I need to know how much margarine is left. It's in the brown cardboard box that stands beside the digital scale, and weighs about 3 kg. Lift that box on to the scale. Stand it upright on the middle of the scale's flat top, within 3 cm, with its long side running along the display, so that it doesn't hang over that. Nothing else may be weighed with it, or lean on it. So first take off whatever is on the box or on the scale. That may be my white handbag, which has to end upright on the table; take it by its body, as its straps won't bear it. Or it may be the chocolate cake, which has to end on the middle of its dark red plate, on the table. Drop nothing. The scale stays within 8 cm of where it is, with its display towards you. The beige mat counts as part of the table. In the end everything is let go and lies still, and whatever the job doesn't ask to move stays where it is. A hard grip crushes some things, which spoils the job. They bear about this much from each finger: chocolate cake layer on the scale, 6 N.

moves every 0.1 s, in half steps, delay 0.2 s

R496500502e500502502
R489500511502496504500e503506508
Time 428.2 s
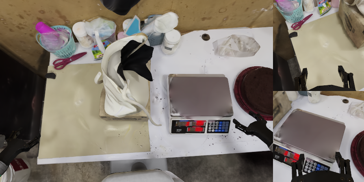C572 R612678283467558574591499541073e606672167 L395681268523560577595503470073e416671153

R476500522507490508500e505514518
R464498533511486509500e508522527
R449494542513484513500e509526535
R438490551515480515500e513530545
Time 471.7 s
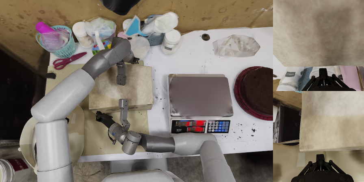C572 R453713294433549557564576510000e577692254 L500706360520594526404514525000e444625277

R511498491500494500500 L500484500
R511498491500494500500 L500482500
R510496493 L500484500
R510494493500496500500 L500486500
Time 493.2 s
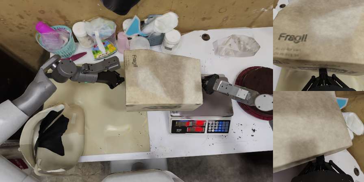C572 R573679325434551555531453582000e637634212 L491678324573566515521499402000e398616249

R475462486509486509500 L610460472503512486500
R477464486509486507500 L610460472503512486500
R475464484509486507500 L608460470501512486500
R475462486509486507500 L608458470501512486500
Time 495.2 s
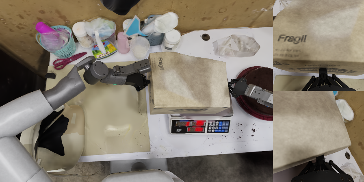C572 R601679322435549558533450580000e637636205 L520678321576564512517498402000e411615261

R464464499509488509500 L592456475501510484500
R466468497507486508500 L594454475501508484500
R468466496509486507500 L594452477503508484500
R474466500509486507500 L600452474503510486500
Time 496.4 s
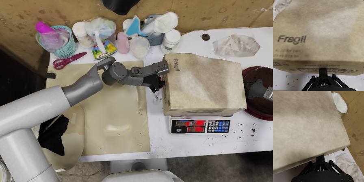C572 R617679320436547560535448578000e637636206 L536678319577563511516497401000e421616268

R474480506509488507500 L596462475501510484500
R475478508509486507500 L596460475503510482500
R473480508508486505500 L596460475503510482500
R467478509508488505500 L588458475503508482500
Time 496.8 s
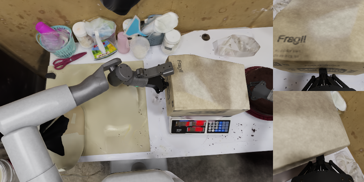C572 R622681320436546561535448578000e637636207 L540681319577563510515497401000e425617270

R455486509509488507500 L578464476503508484500
R447492510509486507500 L570470477503508482500
R441492511508486505500 L566470477503508482500
R439486511509486507500 L564472477501508484500
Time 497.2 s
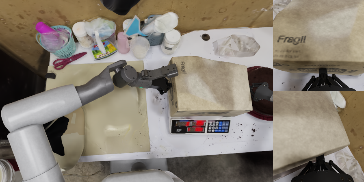C572 R625684319436546561536447577000e637635208 L544683319577563510515497401000e428618272

R437482513509484507500 L562468477501508486500
R437480513509486507500 L565466479503508486500
R439476513508486505500 L563464479503508484500
R439478511508486505500 L563464479503508484500
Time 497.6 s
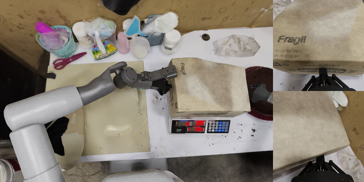C572 R626687319436546561536447577000e637635210 L544686318577563510515497401000e428620272

R440480509508484505500 L559466479503508484500
R445482510509486507500 L557468482503508484500
R449482512509486507500 L555470482501508484500
R455482511509486507500 L551472484501508486500
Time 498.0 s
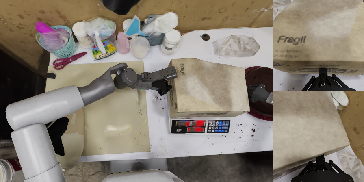C572 R626689319436547561535447577000e637635211 L545688319577563510515497401000e428621272

R459482513508486505500 L547474482503508486500
R461484511508488505500 L539474483503508484500
R463484511509488507500 L533476485503508484500
R467484511507488508500 L529474488501506486500
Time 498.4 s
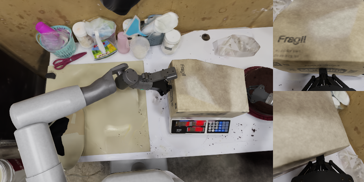C572 R627691319435546561535447577000e637634212 L545691319578562509514497401000e429622273

R471486510506490506500 L523476492501504488500
R475488508506492504500 L520480494501504488500
R479488508504492504500 L518484497503504490500
R483490507504492504500 L514488497503504492500
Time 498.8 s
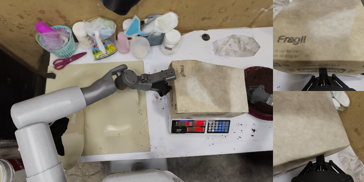C572 R627692319434545560534446577000e637634215 L546692319579560508513497401000e429624273

R488492507504494504500 L510490499501502492500
R492494507504496504500 L506494502500502494500
R496494506 L504496504
R498496504 L500500506
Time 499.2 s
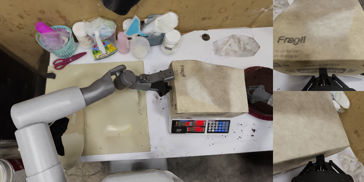C572 R627691319432543559533446577000e637634217 L546692319581558507511497401000e428625273

R510498501 L490498505
R520496500 L478494504
R528498500 L472494500
R524500498 L478496500
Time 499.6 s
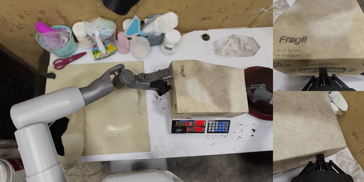C572 R628690320430541559532445577000e637634219 L544692319582557507511497401000e427625273

R522496498498500498540 L480492500500500498540
R522490498498500500540 L478488500500500498540
R524484502500500500540 L474484500502500500540
R526484502500500498540 L476484500502500500540
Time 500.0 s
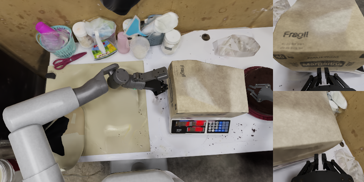C572 R633689320430542559532445577019e636633222 L540690319582556507511497401019e423624271

R526486500500500500530 L476484500500500500531
R524484502500500500517 L474486500500500500518
R524488500498500498505 L474486500500500500505
R518490501 L482490499
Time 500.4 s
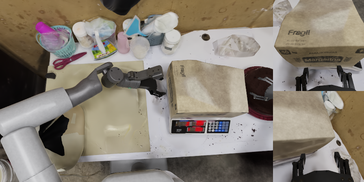C572 R638685320430541559532445577069e636633225 L535686319583556507511498401069e420622269

R510496501 L492496499
hold
hold
hold
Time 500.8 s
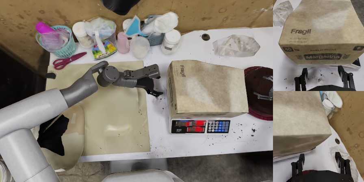C572 R641684320431542559532445577072e636633228 L532684319583556507511498401072e417621267

hold
hold
hold
hold
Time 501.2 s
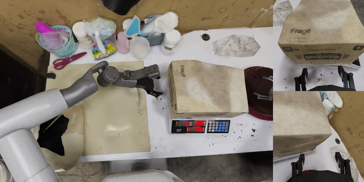C572 R641684320431542559532445577072e636633228 L532685319583556507510498401072e417621267

hold
hold
hold
hold
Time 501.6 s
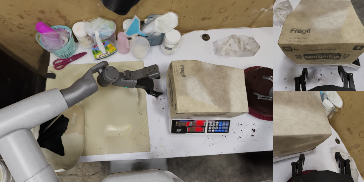C572 R641684320431542559532445577072e636633228 L532685319583556507510497401072e417621267

hold
hold
hold
hold
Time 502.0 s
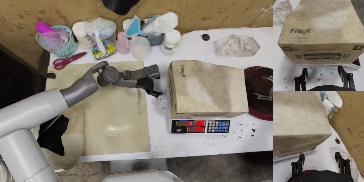C572 R641684320431542559532445577072e636633228 L532685319583556507510497401072e417621267

done
